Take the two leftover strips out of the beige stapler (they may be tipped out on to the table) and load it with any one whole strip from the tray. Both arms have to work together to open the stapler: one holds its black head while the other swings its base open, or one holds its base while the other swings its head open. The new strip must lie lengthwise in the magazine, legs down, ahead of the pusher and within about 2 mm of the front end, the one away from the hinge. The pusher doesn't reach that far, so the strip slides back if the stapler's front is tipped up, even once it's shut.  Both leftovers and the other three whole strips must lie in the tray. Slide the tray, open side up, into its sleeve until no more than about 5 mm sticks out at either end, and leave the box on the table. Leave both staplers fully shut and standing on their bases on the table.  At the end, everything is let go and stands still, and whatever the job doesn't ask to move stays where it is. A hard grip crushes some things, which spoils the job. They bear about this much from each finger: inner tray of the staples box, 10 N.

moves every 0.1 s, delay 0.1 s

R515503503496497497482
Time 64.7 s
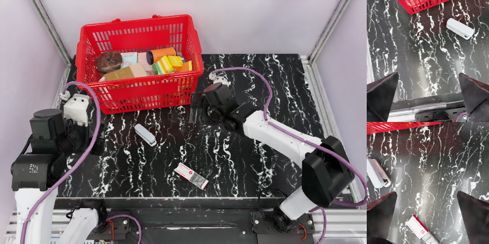C559 R513702381467569564594531515093 L430672347509561578598509481092

R529506505492494493482
R536507506490492491486
R542505508489491490500
R540502507489488490500
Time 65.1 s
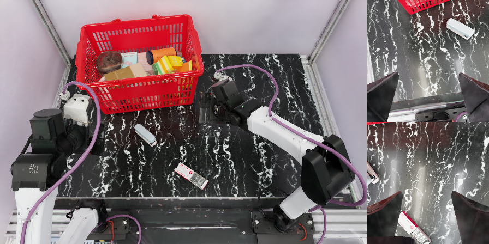C559 R521705383470575558595527515076 L430672347509562578598509481092

R536500505490487491500
R538501505489487490500
R540503503488486489500
R537503503488487490500
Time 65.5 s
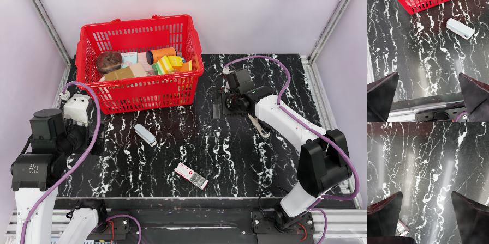C559 R534707386474584548596519519076 L430672347509562578598509481092

R541503503487487490500
R542504501487486490500
R540502501488487491500
R542502501487487490500
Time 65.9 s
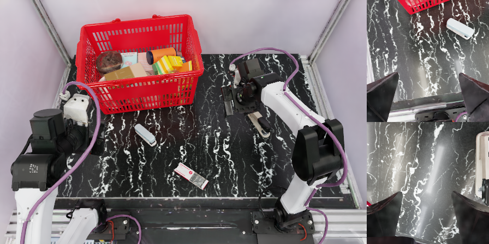C559 R546709389479591535596512526076 L430672347509562578598509481092

R542502501486486490500
R540502501487487491500
R543503500486487490500
R543503497486488490500
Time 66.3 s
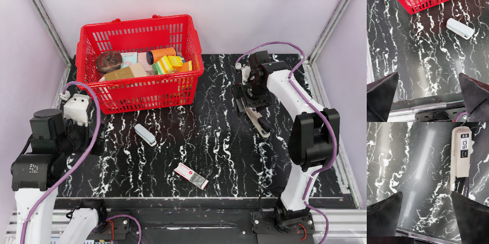C559 R559711391485596523594507534076 L430672347509562578598509481092

R542501499487488490500
R532500497490491492500
R528499495491492493500
R524497496492493494500
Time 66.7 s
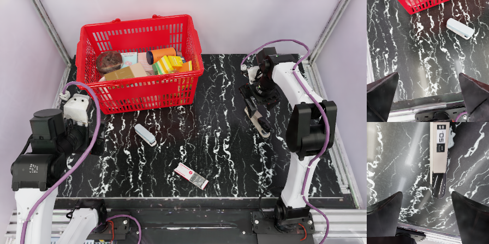C559 R569714393491599511591503541076 L430672347509562578598509481092

R523496498493493494500
R523497499494495494500
R521498497494496495500
R518497497494496496500
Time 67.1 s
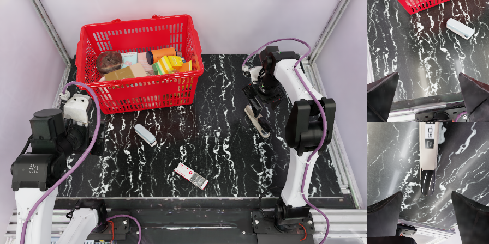C559 R574715394495600507589502546076 L430672347509562578598509481092

R516496498495497496500
R516496498495497496500
R515496497495497496500
R513496497496498497500
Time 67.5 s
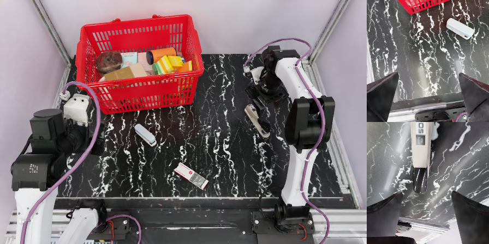C559 R577715394498600503587500548076 L430672347509562578598509481092

R511496497496498498500
R508495496497499498500
R507495497
R506495496
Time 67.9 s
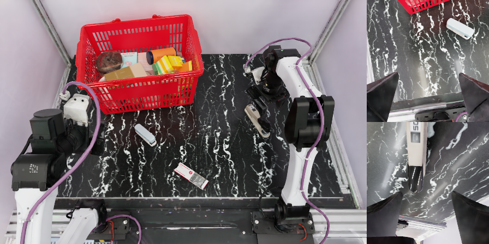C559 R579715394499600502587500550076 L430672347509562578598509481092

R505495496
R505496497
R503497498
R502499499
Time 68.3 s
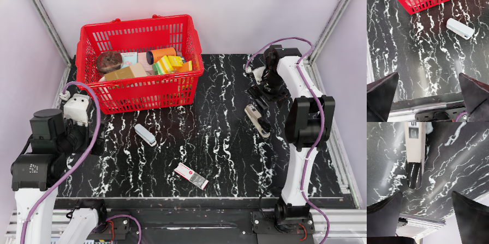C559 R580714394500600501587500550076 L430672347509562578598509481092

hold
hold
hold
hold
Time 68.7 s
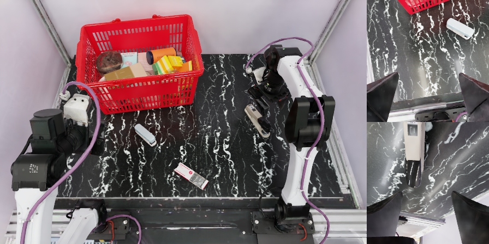C559 R580714393500600499587500550076 L430672347509562578598509481092

hold
R496502497501502501500
R493503495501504501500
R490504493501505501500
R489503492501506500500
R488500493502506500500
R487497494503506500500
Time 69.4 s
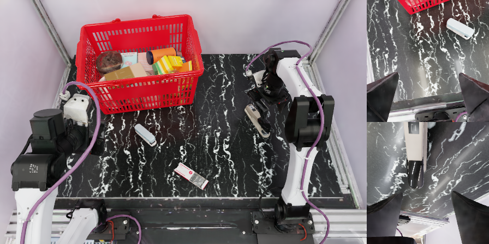C559 R580717391501600496588501547076 L430672347509562578598509481092

R486496494504505501500
R488494495504505501500
R491492497505504501500
R492491499505503501500
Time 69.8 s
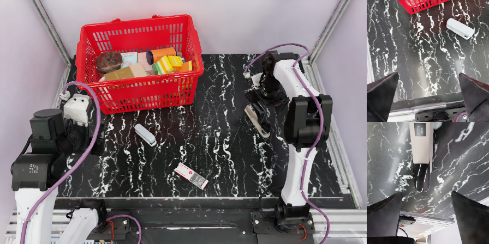C559 R578718390501600495590501544076 L430672347509562578598509481092

R493492499505502501500
R494492498504502501500
R494492498504501501500
R495491499504501500500
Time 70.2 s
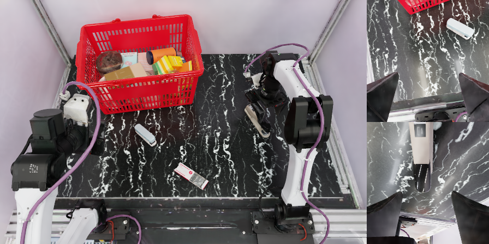C559 R578718390501600497591501543076 L430672347509562578598509481092

R496494500
R498499500
R500503500
R501504500
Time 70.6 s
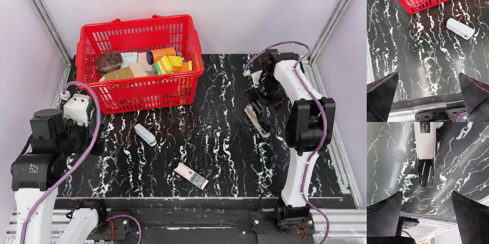C559 R576715389500600500591499542076 L430672347509562578598509481092

R501503500
R501503500
R501503500
R501503500
R500503500
R500503500
R500503500
R500503500
R500502500
R500502500
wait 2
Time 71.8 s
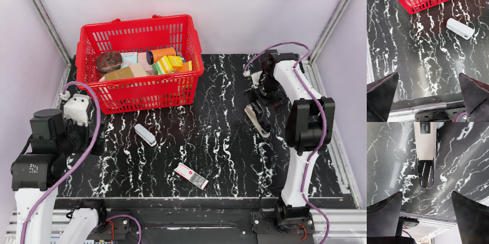C559 R576716389501600500591500542076 L430672347509562578598509481092

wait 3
R500510501
R500521501
R500529500
R500531499
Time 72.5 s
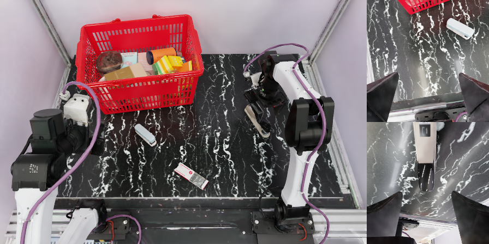C559 R576719389501600499591500542076 L430672347509562578598509481092

R499527501
R499518503
R499515502
R499513502
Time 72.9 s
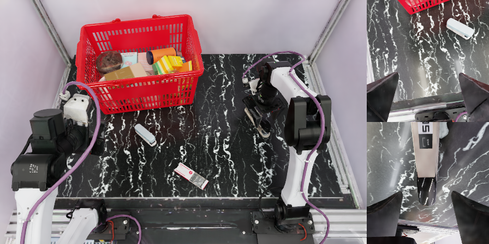C559 R576725389501600499591500542076 L430672347509562578598509481092

R499515499
R499515498
R499515498
R499514498
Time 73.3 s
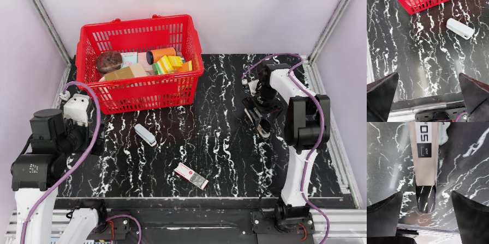C559 R576728390500600500591500542076 L430672347509562578598509481092

R499513498
R499510498
R499507497
R499505497
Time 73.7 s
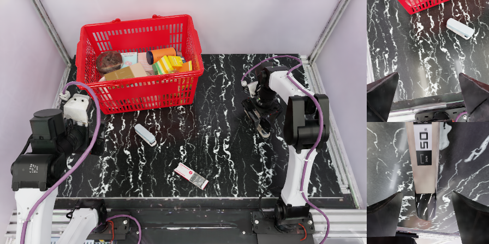C559 R576731390500600500591499542076 L430672347509562578598509481092

R499504497
R499504496
R499504496
R499503496
